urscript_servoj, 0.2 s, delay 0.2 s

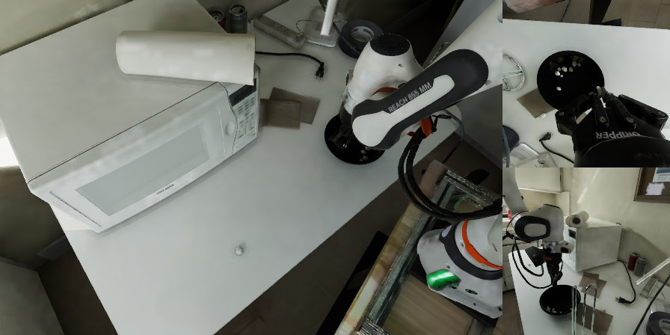R joints -17 1 1 -160 -1 161 -4, 360 -100 94, -2 1 -100, 20 98 1, 14. Camera 277 420 864, 28 -35 -89, -79 -61 0
servoj([-0.2902, 0.0176, 0.0110, -2.7931, -0.0122, 2.8107, -0.0730])
rq_move(214)

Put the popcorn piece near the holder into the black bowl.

servoj([-0.3754, 0.0779, -0.0629, -2.7729, 0.0189, 2.8739, -0.2605])
rq_move(213)
